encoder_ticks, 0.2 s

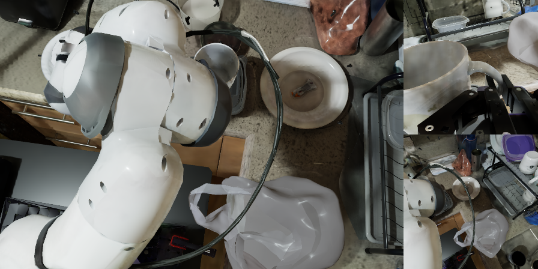R joints 54 48 49 -128 -85 65 -2, 413 -157 123, -16 -97 -20, -97 19 -16, 14. Camera 66 -196 1036, 28 3 -96, 12 -99 0
2661,2593,2603,596,1077,2793,2022,14

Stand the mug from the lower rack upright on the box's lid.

2661,2593,2603,596,1077,2793,2024,28
